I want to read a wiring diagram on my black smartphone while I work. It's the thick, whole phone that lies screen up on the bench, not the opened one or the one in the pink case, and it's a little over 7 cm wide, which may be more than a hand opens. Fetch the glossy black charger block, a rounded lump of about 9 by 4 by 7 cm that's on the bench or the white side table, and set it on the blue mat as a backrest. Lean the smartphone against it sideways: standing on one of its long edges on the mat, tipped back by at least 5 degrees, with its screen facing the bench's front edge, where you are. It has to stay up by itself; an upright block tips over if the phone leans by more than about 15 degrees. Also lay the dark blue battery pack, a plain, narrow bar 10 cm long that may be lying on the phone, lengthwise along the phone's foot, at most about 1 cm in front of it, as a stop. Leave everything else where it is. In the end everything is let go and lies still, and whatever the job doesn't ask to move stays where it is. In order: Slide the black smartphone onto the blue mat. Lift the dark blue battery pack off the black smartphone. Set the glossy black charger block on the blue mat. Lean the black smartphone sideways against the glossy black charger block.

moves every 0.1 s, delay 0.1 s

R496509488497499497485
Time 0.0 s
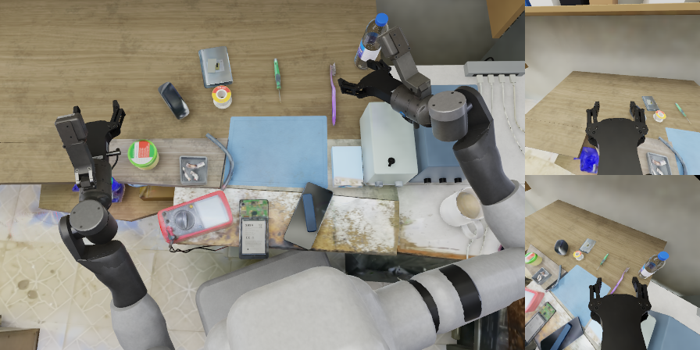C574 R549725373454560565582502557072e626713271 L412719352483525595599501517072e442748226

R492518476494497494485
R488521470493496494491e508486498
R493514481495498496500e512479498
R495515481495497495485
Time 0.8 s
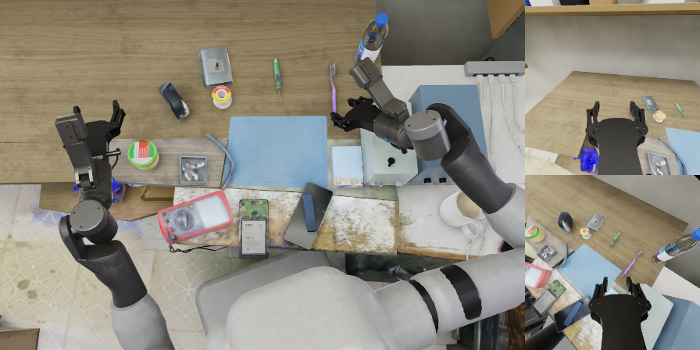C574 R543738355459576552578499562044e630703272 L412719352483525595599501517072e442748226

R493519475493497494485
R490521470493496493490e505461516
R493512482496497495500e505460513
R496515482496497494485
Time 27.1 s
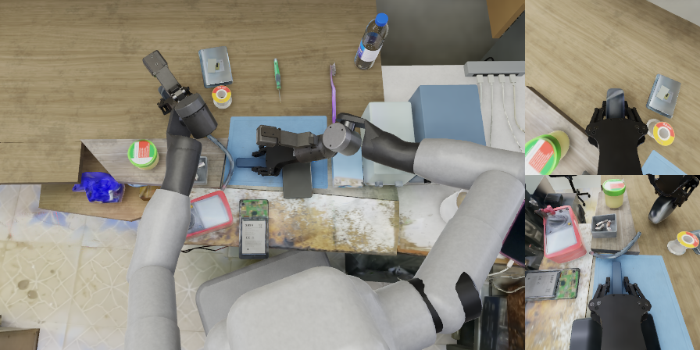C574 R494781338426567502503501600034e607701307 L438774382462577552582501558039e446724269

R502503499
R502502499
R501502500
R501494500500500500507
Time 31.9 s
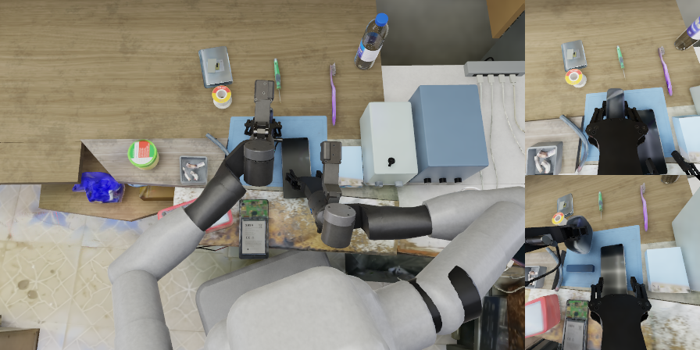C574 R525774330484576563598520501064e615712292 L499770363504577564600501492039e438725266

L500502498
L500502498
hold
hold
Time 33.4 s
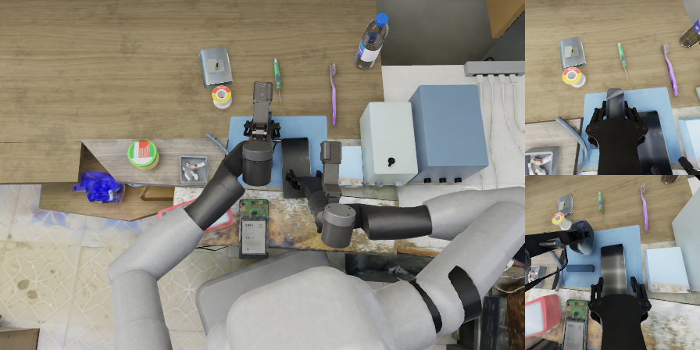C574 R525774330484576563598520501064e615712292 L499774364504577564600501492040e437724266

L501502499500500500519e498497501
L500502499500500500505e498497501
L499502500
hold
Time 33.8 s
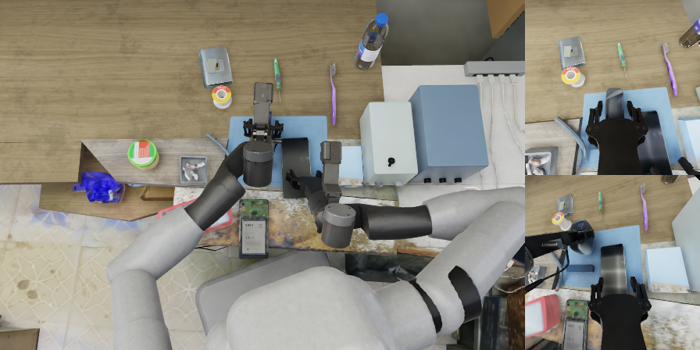C574 R525774330484576563598520501064e615712292 L499774364504577564600501492059e437724266

hold
L499490492
L499479484
L499467479
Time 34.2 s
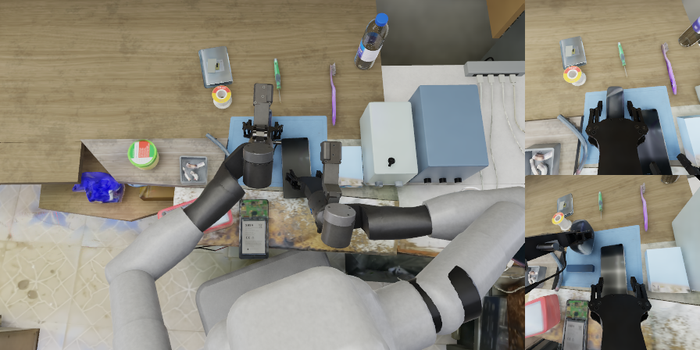C574 R525774330484576563598520501064e615712292 L499770361504577564600502492059e435724265

L499463475
L501477478500508499500
L503494482499516500500
L498502483499518501493
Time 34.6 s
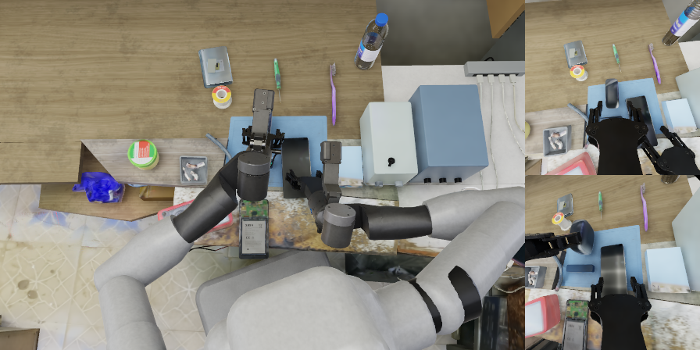C574 R525774330484576563598520501064e615712292 L499761352512578562598501480059e429723262

L499500484500518501493
L499502484500517502491
L502503485500517502494
L504505485499518501493
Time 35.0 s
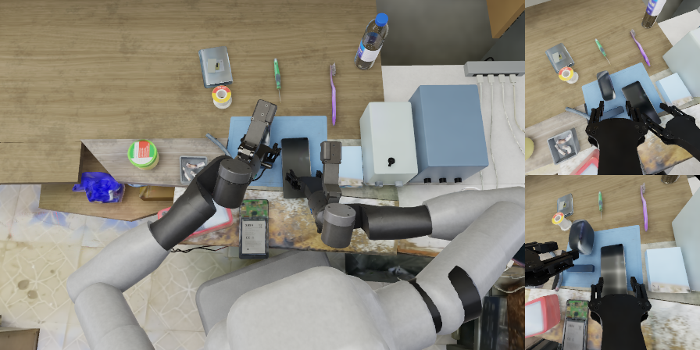C574 R525774330484576563598520501064e615712292 L500762345527578556589502455049e419718260

L504506486499518501495
L504507487500517502493e483474503
L505507487499517502495e486473506
L504507488500518502494
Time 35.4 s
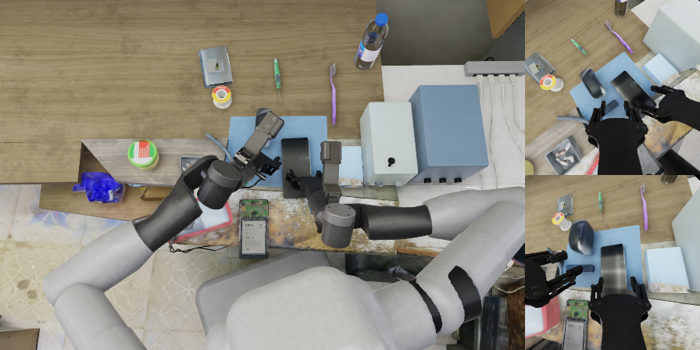C574 R525774330484576563598520501064e615712292 L504765338540579546574502433041e413711260

L503507489500517502500
L503508488499517502494
L504507489499518501495
L502508492500517501495
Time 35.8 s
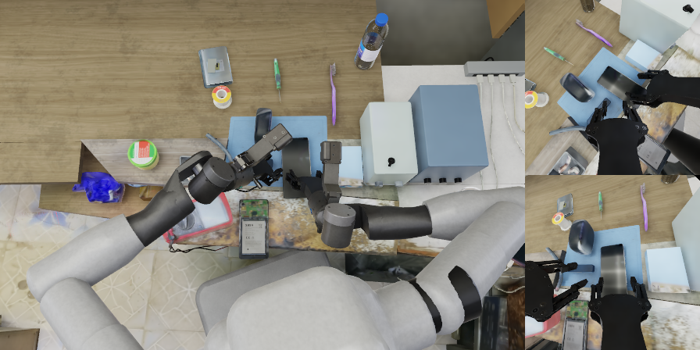C574 R525774330484576563598520501064e615712292 L507768333550580533553501415035e411702263

L502508494500517502500
L502508495499518502500
L502507497500517502500
L499505501500509501500
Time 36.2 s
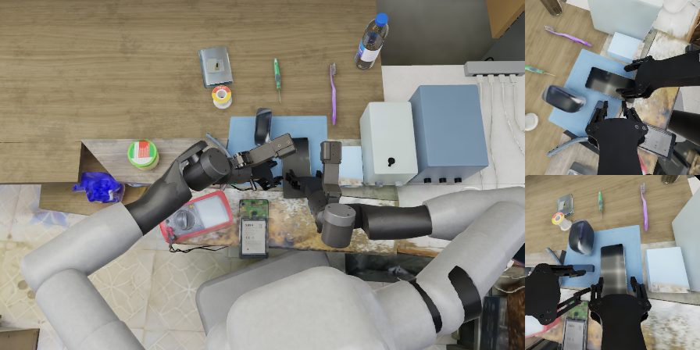C574 R525774330484576563598520501064e615712292 L508771330555581519530502405033e412696267

L500505500500509501500
L501506499500513501500
L501505499500511501500
L500505500500511501500
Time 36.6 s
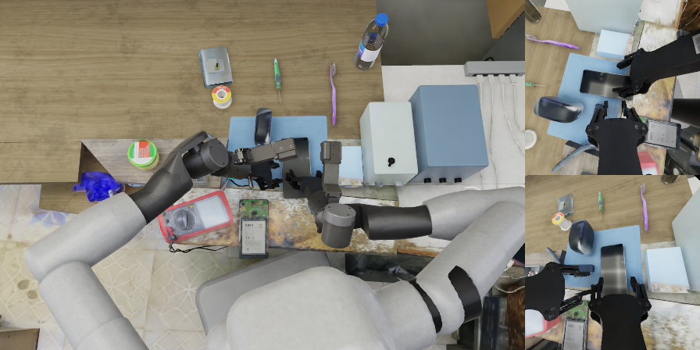C574 R525774330484576563598520501064e615712292 L508773329557582510515501401033e415693270

L501506499499514501500
L501505500500511501500
L500502502500504501500e504503502
hold
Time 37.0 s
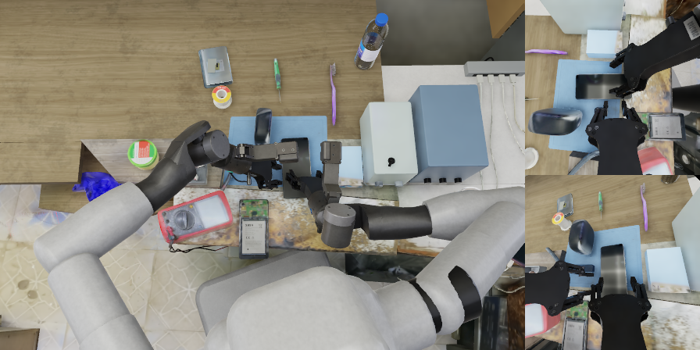C574 R525774330484576563598520501064e615712292 L509775328556583501501501400033e419692273

hold
hold
hold
R500502502500499500500 L498502499500499500500
R500504505500498500500 L497504498500498500500
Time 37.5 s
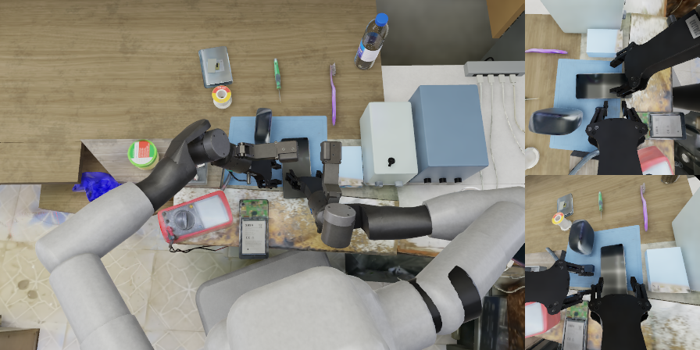C574 R524774330483576563598520502064e615712292 L509775329557582501501501400033e418693273

R502505507500498499500 L496506497500497500500
R503505505 L498507497
R502506504 L499507498
R502506502 L500507499
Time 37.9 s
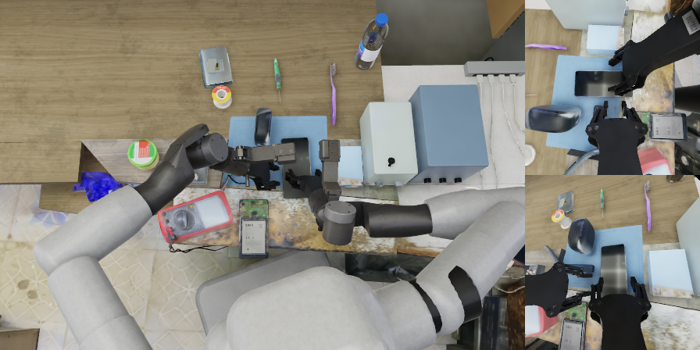C574 R525776332483576562598519504064e616712292 L508777328557582503504501400033e418695272

R501507501 L499507500
R500508500 L500508499
R501507500 L500507499
R501508500 L500507499
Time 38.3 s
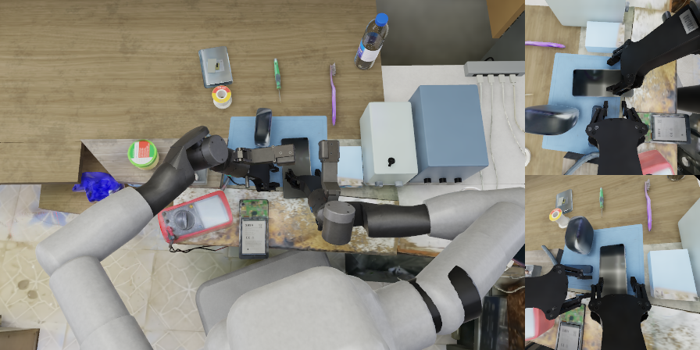C574 R525778332483576562598519504064e615712292 L508779328557582503504501400033e418696272

R501508500 L499508500
R501507500 L499508500
R501507500 L500508500
R501508501 L500508500
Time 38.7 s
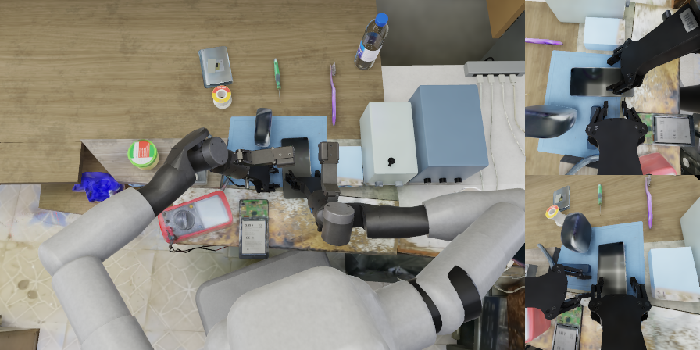C574 R525781332483576562598519504064e615713292 L508782328557582503504501400033e419697272

R501508500 L500507500
R500500500500500500500 L500500500
R500500500 L500500500
hold
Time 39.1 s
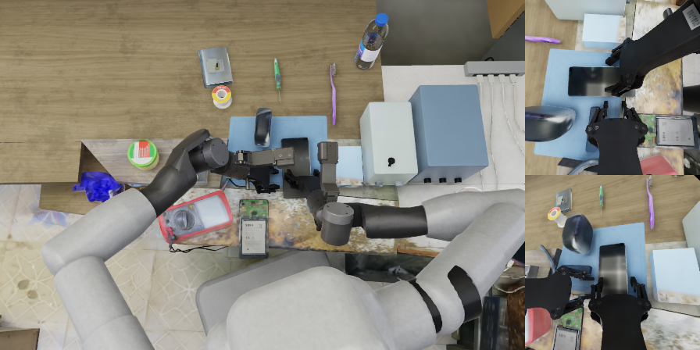C574 R524781333482576563598520504064e615714292 L508783328557582503504500400033e419698272

hold
R497502499 L501499501
R493503497 L502498501
R489503497499500501493 L501499501
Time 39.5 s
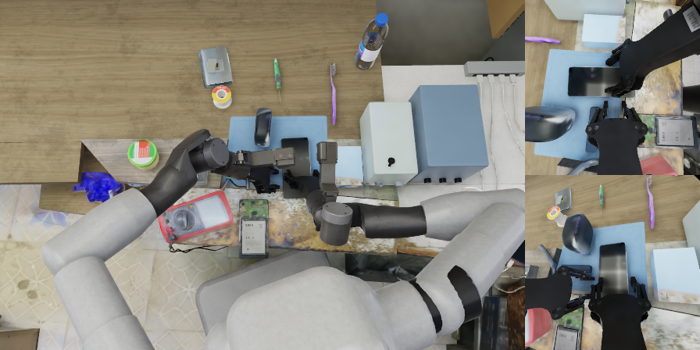C574 R523781332482576563598520504065e614714292 L508783328557582503504500400033e419698272

R489502498499500502493 L501499501
R491501499499500504488
R492500498499500506491
R495499497499500511487
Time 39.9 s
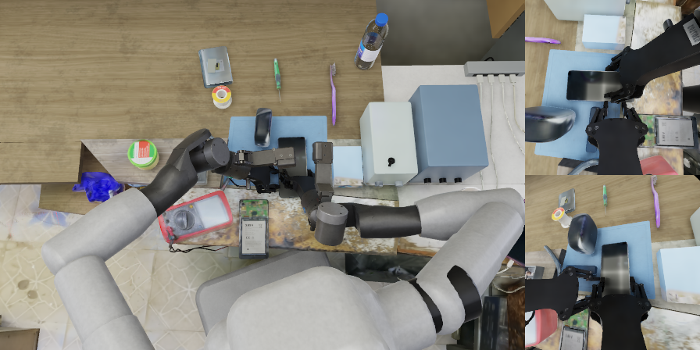C574 R520780333480575563597524503055e614715292 L508783328557582503504501400033e419698272

R497497495498499515490
R499496494498498516491
R500500500500500500500 L500500500
R500500500500500500500 L500500500
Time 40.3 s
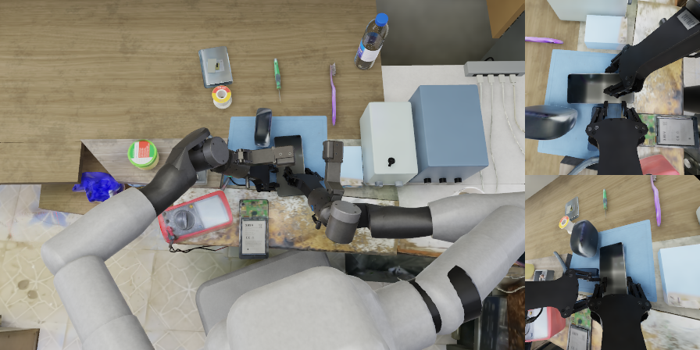C574 R522780333476574563596529502044e617712290 L508782328557582503504501400032e419697272

R490502501500499507500
R497503501500500504500
R499499497 L500500498
R495504497 L500501497
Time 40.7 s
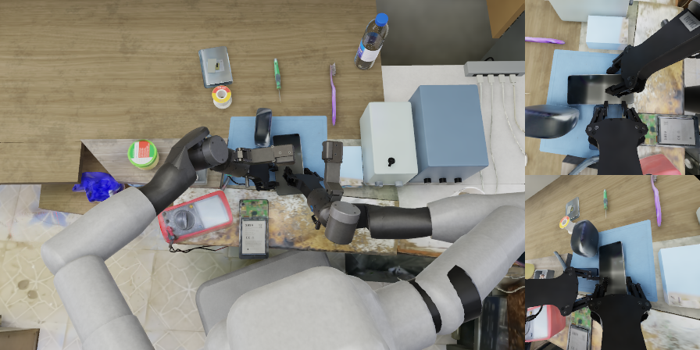C574 R521780334472572564594535502044e617712290 L507782329557582504505501400032e419697272

R496504498 L500501497
R496503498 L501501498
R497503497 L501501497
R497503497 L501501497
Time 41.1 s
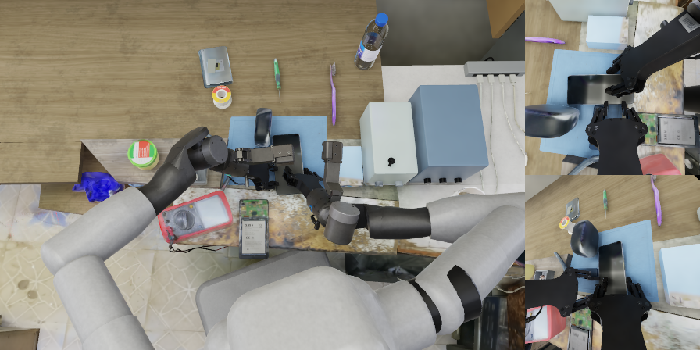C574 R520780334472572564594535502044e617713290 L507782329557582504505501400032e419697272

R497501497498497507500 L501501497
R497500497497496514500 L501502497
R500500500500500500500 L500500500
R500500500500500500500
R500500501500499503500
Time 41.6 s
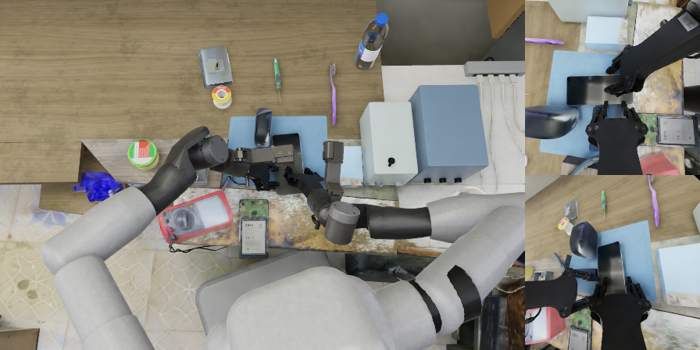C574 R521780334471572564593536502044e617712290 L508782329557582503504501400032e419697272

R502500502
hold
hold
R498499501499498500500 L499501500
R495499500498497500500 L499502500
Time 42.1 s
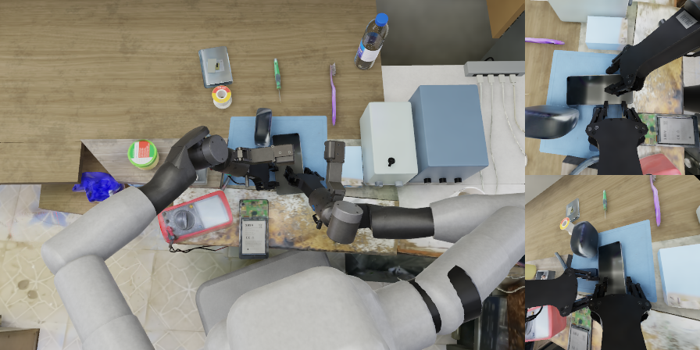C574 R521780334470572563593536502044e618711290 L507782329557582503504501400032e419697272

R496497501
R495495501500499502500
R496493501500499507500
R496490501500499512500
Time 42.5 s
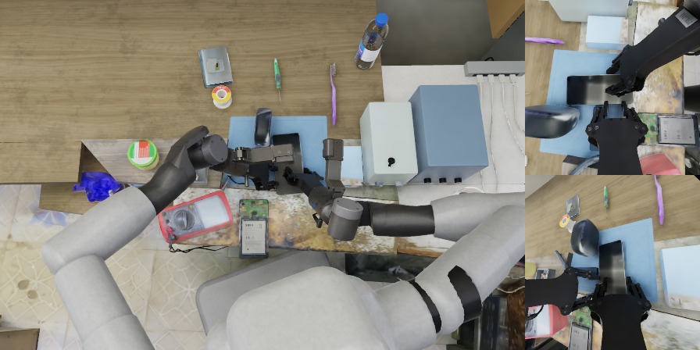C574 R520779334467572561592539503044e620709289 L507782330557582503504501400032e419697272

R496487500500500516500
R495485500500500517500
R495489499501499511500 L501501498
R493489499501499511500 L501501498
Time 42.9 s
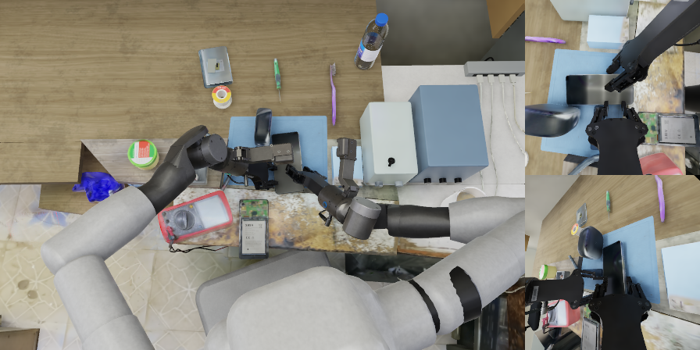C574 R521776334455566561584555502044e624704285 L507782330557582504505501400032e419697272

R492486499500499516500 L501501498
R493490499500498511500 L502501498
R493492498500499509500 L503502497
R493492498500499511500 L503502497
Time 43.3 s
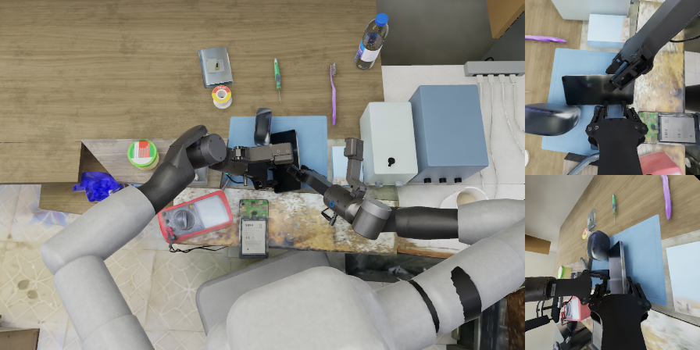C574 R518773334444557560573569503045e626701284 L506782330556582504505501400031e419697272

R495494500500500506493 L502501498
R497497501500501501493 L502501498
R496496501501500501495 L501501498
R493496501501499499492 L501501498
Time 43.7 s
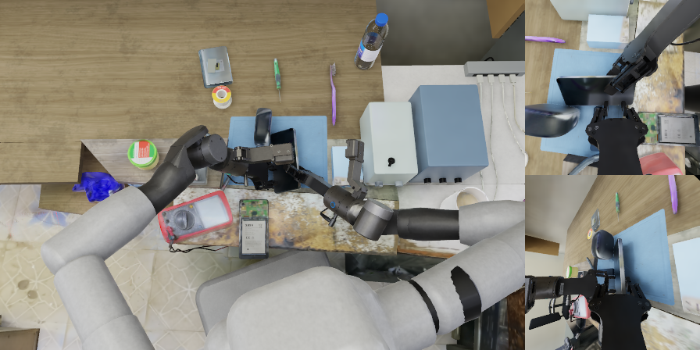C574 R518772334442555560570572502039e627701283 L507782330557582503505501400031e419697272

R490497501501499497492 L501501498
R490495500501499499495 L502501498
R491493499 L502501498
R493494499 L502501498
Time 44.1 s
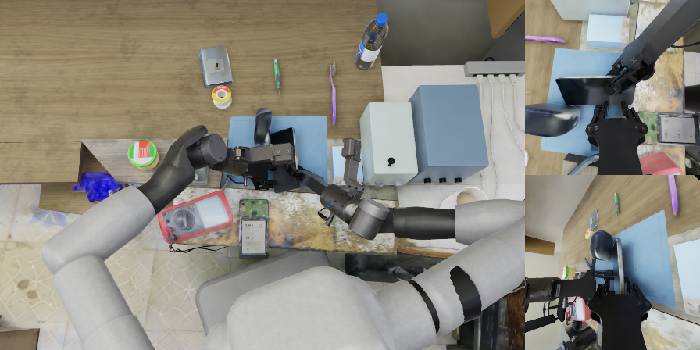C574 R517773334445557560573569501033e626702284 L507782330557582504505501400031e419697272

R493494499 L502501498
R493494499 L502501498
R493494499 L502501498
R493494499 L502501498
R493494499 L502501498
R493494499 L502501498
R497500499501499506484 L501501499
R502505500501499510484 L500500500
R505509500500499508483
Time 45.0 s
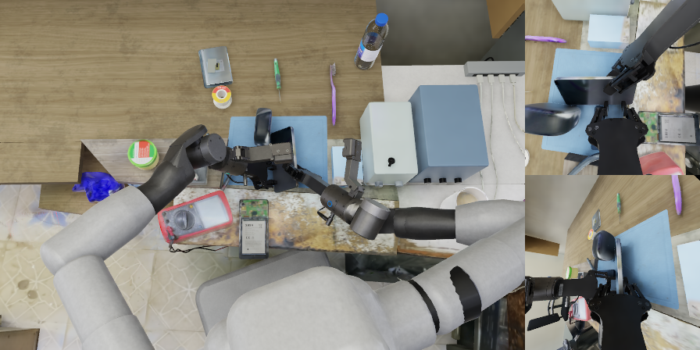C574 R516773334439551561566575503020e626702284 L506782330557582504505501400031e419697272

R500500500500500500500 L500500500
R500500500500500500504
R497497500501499503508
R500500500500500501505
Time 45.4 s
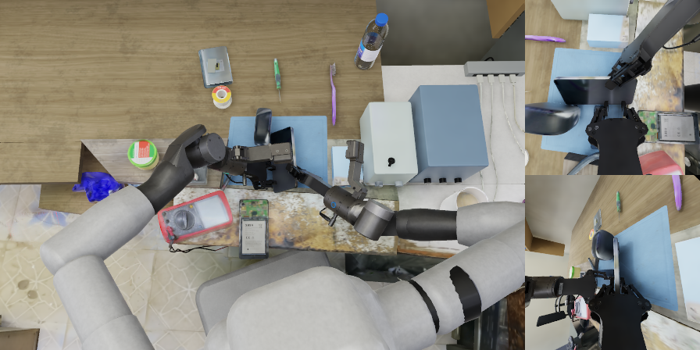C574 R517774334438550560565576503019e626702283 L506782330557582503504501400031e419697272

hold
hold
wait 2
R501501500500500500492 L500496500
R502502500500500500492 L500493500
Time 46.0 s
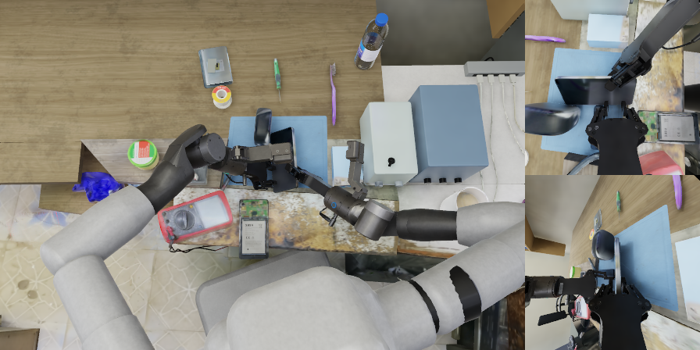C574 R517774334438551560565576503018e626702283 L506782330557582503504501400031e419697272

R502502500500500500482 L501494500
R502502501500500500486 L500496501
R501501501500500500488 L500498501
R501501501500500500488 L500498501
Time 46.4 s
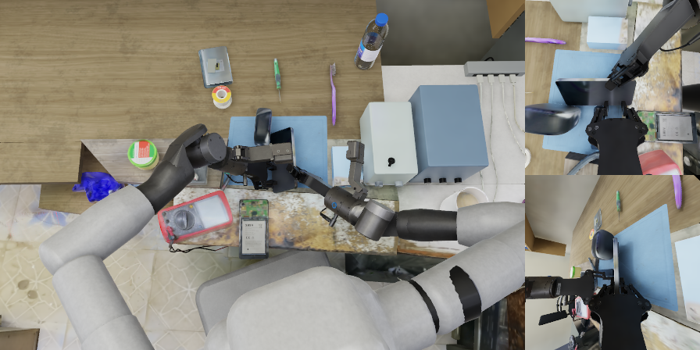C574 R517774334438550560564576503012e627702283 L506781330557582503504501400031e419696272

R501501500500500500488 L499498501
R507498500500499499490 L497485501
R512496500 L495475500
R508495500 L497480501
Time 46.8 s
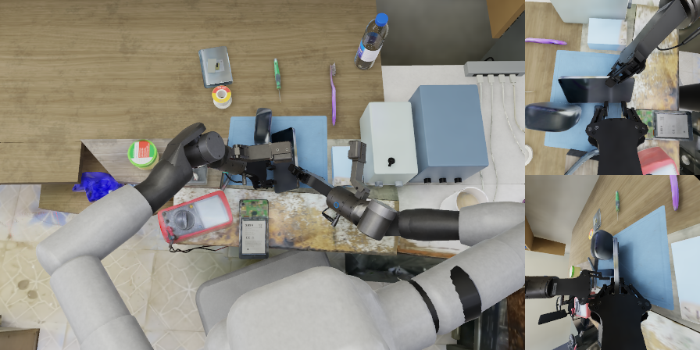C574 R520774334438551560565576503012e628700282 L505776330557582503504500400031e417694272

R503493498501496499490 L494485499
R502491497501494498490 L492485496
R503490501501495497490 L492484498
R501490501501496498490 L494487498
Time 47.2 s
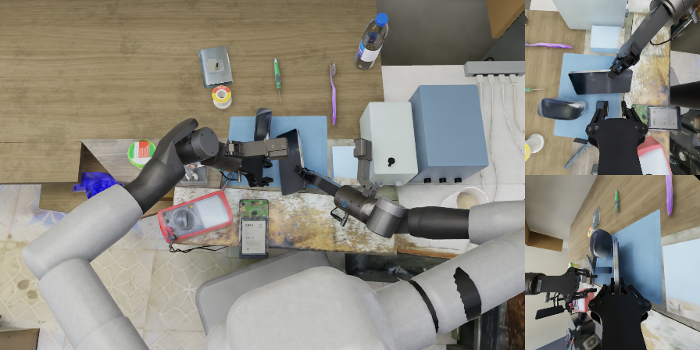C574 R522773333437554556568573507012e629695281 L503770329557582503504501400031e414691270

R501491501501497499490 L495490498
R500493501 L496492498
R499493501501498500490 L497492498
R499493500501497500490 L497492499
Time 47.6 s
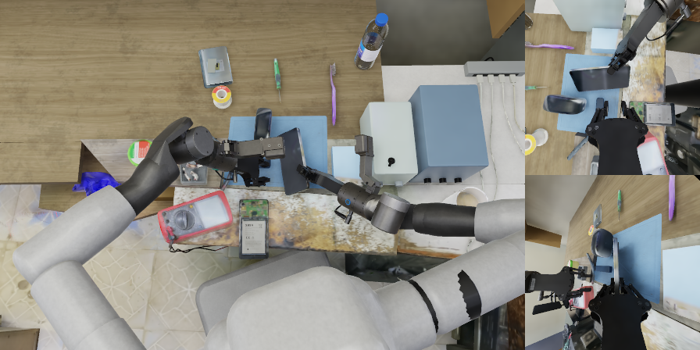C574 R523771333436555554569572509012e630691281 L501767328557582503504501400031e412689269

R500493501501497499490 L496493499
R500493501 L496494499
R499495501 L498496499
R498496501 L500498500
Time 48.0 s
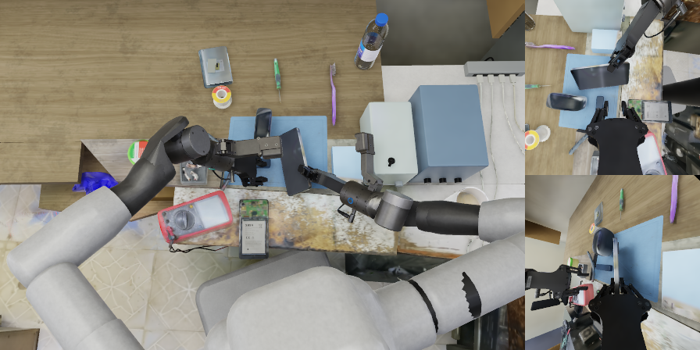C574 R524770333435556552570571511012e631690281 L500765328557582503504501400031e411688268

R498497501
R498497501
R498497501
R498497501
R499498501
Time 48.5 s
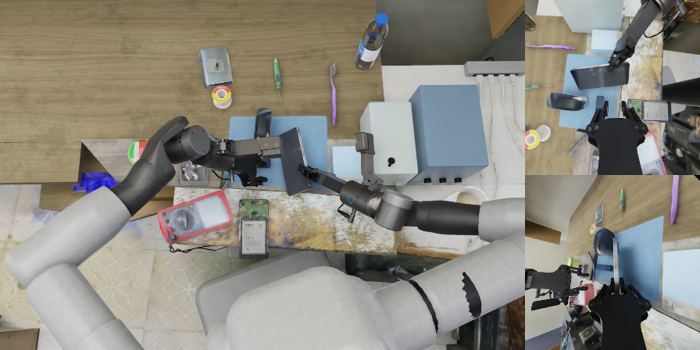C574 R523769333435555552570571511012e631689281 L500765327557582503504501400031e411687268

hold
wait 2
R502496498501495498490 L487492497
R505493496502491495490 L475484495
R506491497502490494490 L468480496
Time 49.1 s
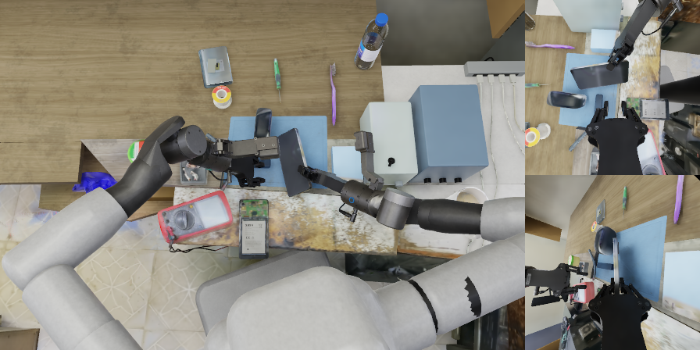C574 R524768332433557548571569517012e632687280 L495762326557582502504500400031e408686266

R504493499501494496490 L480486498
R503494500502494496490 L479489497
R502494497502491495490 L473487494
R503493498503490494490 L465485495
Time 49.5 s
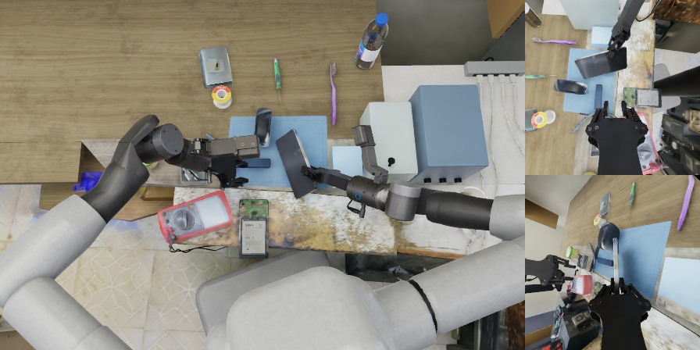C574 R525766330432561541573563526012e633682279 L485756325557582503504500400031e403682260

R502494500503494497490 L478491496
R501495501502494497490 L478494495e490500485
R501496500502491495490 L471493492e488499481
R502494502503490495490 L465490494
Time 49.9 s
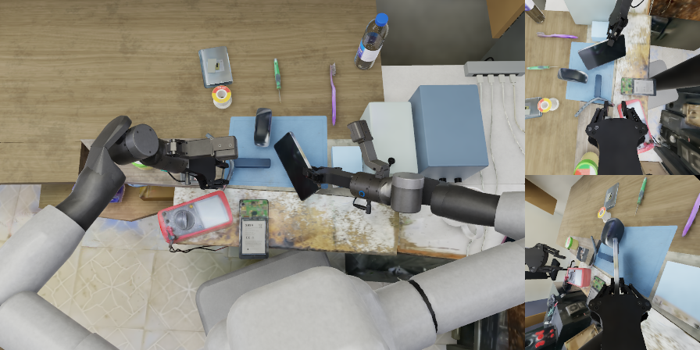C574 R525763329431564535573558537012e633679278 L474751322557582503504500400031e398680253

R502497503503494497490 L477494496
R501498503503494497490 L477495496
R500498501503491496490 L470494493
R499496503504490495490 L463492493
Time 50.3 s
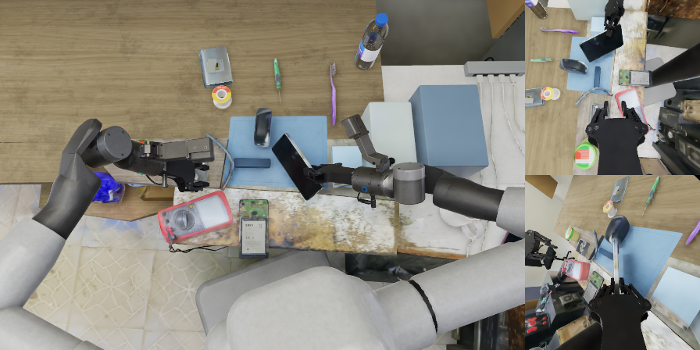C574 R526762329431566529570553548012e633679278 L464748320557582502503500400031e394678247

R499497503503494497490 L475495496
R497497503502494498490 L475495496
R497498502503491496490 L469494493
R496496503504490496490 L462492494e494489483
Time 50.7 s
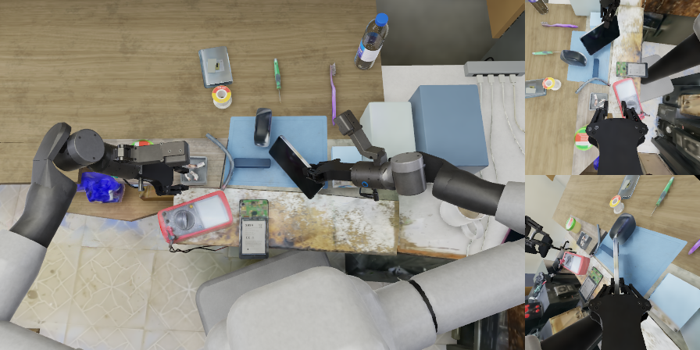C574 R525761329432569523567547558012e633680278 L452745317557582502503501400031e392676241

R497497503503494498490 L475495496e497488489
R497498503503494498490 L475495496
R496499502504491497490 L469493493
R495498503504490497490 L463492493
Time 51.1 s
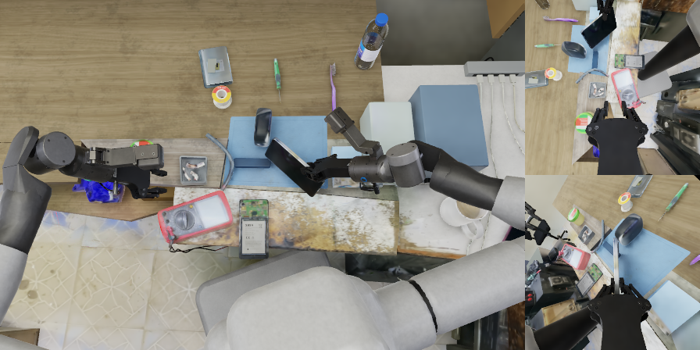C574 R523760329432571518561541568012e632682280 L441742315557582502503501400031e390674237

R497499504503494498490 L475496496
R495499506504491498490 L489499499
R492499506506486496490 L497501499e501489500
R488499510507484496490 L499502500e502487501
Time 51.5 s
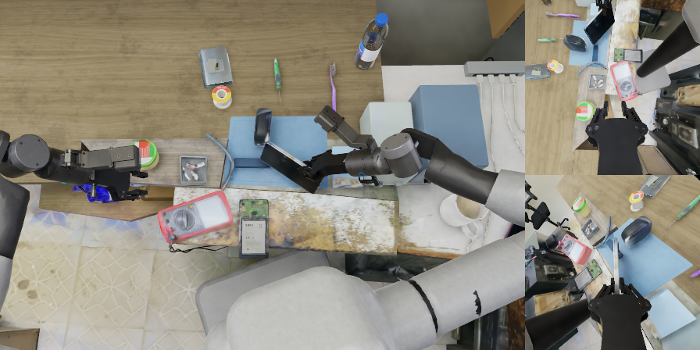C574 R521760330433574511550534580012e630687284 L435740314558582503504501400031e389672234

R486499513507484497490 L498502500
R485500515506484498490
R485500516506484498490
R484502517506484498490 Le502490501
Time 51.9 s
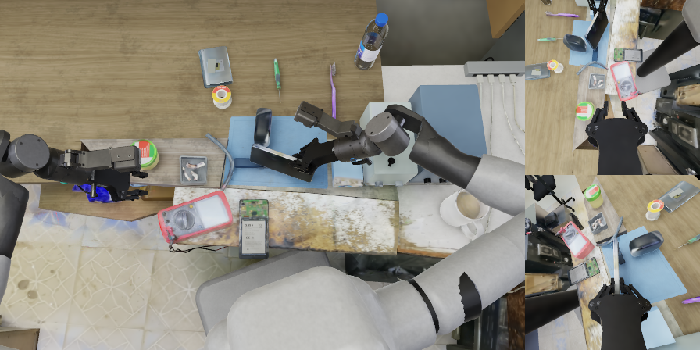C574 R515760334435576501529524593012e624695291 L435740314557582503504501400031e390670234

R485503516505486499490e480518519 Le502488501
R489503512503491500490e485513513
R492503511502494500490
R493503510502494500490
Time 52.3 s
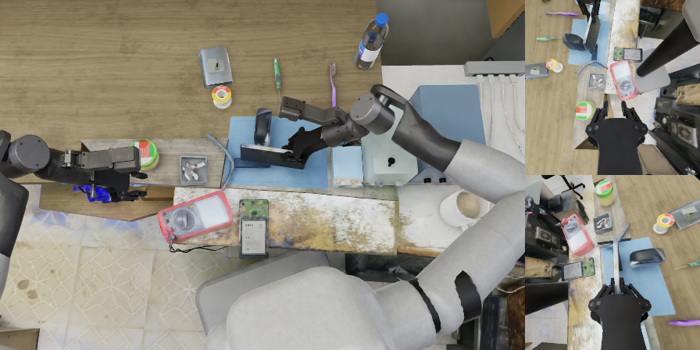C574 R511761339436577495514518597012e618700297 L435741314557582503504501400031e390668235

R493502509502495500490
R494503507502496500490 Le503487502
R494503506501496500490 Le503486502
R495503506501496500490 L498500500
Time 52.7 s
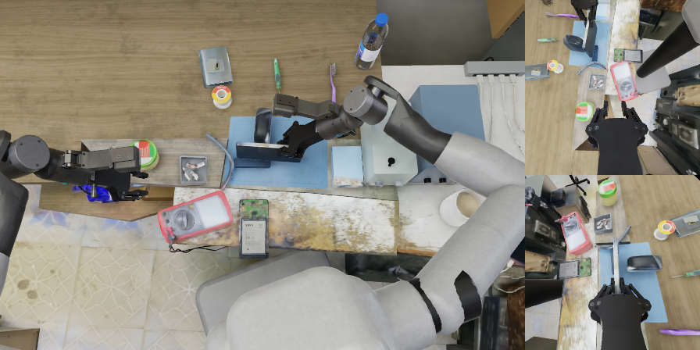C574 R508762341437577492507516598012e614701301 L435741314557582503504501400031e391666235

R495502507502497500490
R495502505501497500490
R497502502
R499501502 Le502491501
